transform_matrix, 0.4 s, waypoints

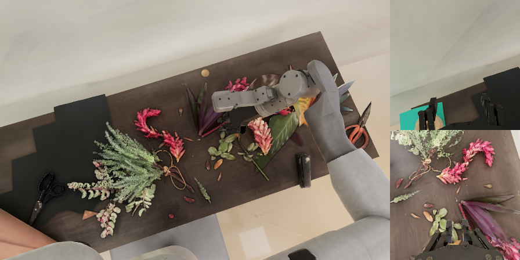R 339 -284 159, 8 60 -80, 99 -11 1, 16. L 475 338 249, 81 -19 -56, -25 -97 -3, 72. Camera 115 -140 1018, 26 -8 -96, -28 -96 0
right matrix: 0.076 0.994 0.075 0.339 0.794 -0.106 0.599 -0.284 0.603 0.014 -0.797 0.159; gripper: 0.016
left matrix: 0.536 -0.246 0.808 0.475 -0.162 -0.969 -0.188 0.338 0.829 -0.030 -0.559 0.249; gripper: 0.072

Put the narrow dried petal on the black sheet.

right matrix: -0.352 0.918 -0.182 0.293 0.804 0.396 0.444 -0.270 0.479 0.010 -0.877 0.120; gripper: 0.015
